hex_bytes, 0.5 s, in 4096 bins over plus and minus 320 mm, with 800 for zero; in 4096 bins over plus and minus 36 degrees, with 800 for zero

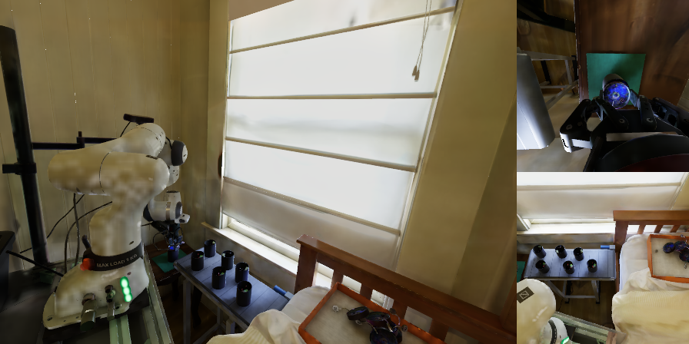R -447 743 1109, 0 100 0, -77 0 63, 60. Camera 556, 2 22 97, 100 -7 0

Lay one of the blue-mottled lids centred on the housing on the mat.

7FF7FD800800800800C63
